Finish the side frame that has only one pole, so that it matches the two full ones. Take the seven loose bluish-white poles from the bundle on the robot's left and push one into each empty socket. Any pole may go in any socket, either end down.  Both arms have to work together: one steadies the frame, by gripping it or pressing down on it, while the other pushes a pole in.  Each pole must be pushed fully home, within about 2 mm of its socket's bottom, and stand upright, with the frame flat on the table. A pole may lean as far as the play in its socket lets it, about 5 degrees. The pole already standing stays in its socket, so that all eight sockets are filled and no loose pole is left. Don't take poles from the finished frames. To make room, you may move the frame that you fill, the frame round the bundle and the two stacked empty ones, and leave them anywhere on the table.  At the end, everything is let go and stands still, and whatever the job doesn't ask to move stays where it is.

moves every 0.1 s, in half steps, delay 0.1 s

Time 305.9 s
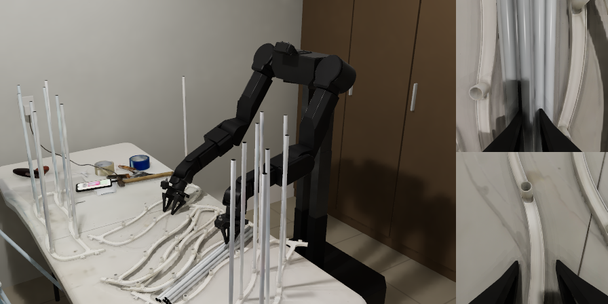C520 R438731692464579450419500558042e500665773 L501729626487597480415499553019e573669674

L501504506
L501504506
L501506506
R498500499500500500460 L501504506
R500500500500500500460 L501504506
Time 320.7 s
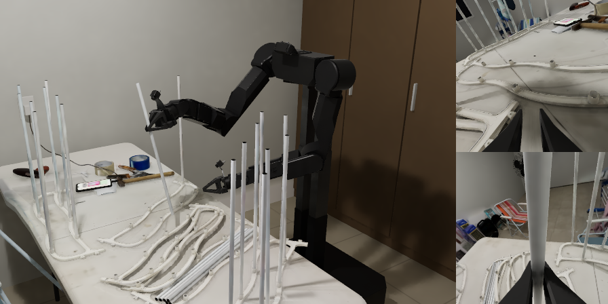C520 R428630657445526421423521560010e486648759 L473718720404523486493530595020e589681708

R451520465493506496491 L490508508494502498500
R436522459493508493491 L496516495495498497500
R455514477497506493491 L498516499
R456520480497506493491 L496504499
R453516473492506494491 L493498500e482496481
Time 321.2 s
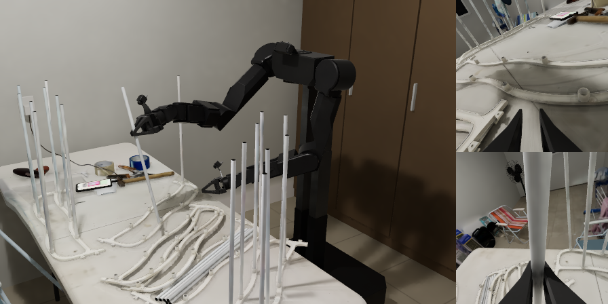C520 R415632651440522423428526564010e482639752 L472721724405527486495532595020e584680708

R448524473496508492491 L493498500e480494479
R465516481497504493491 L492496502
R477526494498502492491e486468493 L502508482
R481530507498504496491 L506512484
R486524507 L504508491
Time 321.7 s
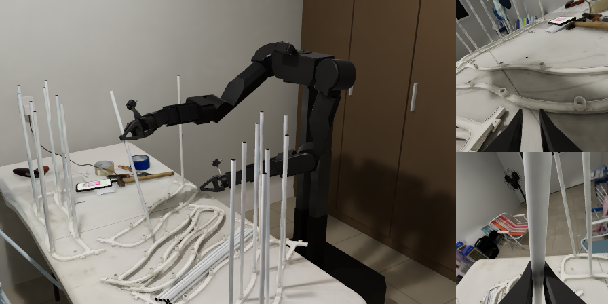C520 R407635646438519424431534564010e480630747 L470720726404525486495532595020e581679706

R484518516501502498491 L501502498e486496481
R486512517 L498500499e485496480
R488512518 L495496504494504501500
R491512518497502501491
R492514516
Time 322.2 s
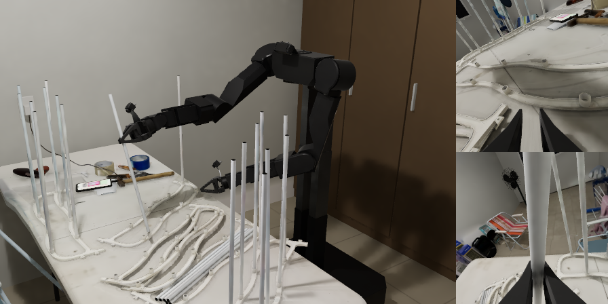C520 R404638648437519425432533565010e479630748 L470720725404526486495533594020e580679704

R494520516 L501500503
R494516513 L501500506
R494510513 Le488496485
R496508509 Le488496485
R497506508 L497496498
